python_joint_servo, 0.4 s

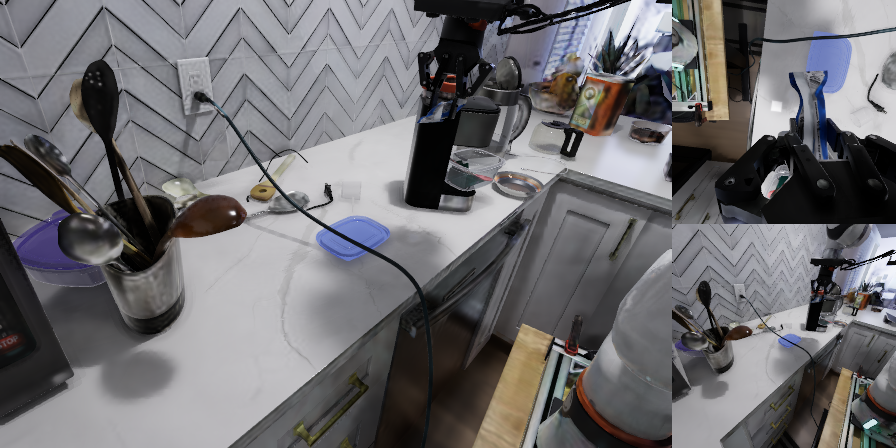R joints -15 -18 -13 -113 5 92 61, 186 407 280, -17 1 -99, -1 100 1, 37. Camera -510 156 469, 70 47 -53, 59 -81 6
arm.servo_j([-0.264, -0.323, -0.223, -1.966, 0.089, 1.599, 1.065])
arm.gripper.move(0.037)

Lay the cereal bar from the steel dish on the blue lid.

arm.servo_j([-0.207, -0.187, -0.154, -2.134, 0.186, 1.897, 1.167])
arm.gripper.move(0.000)
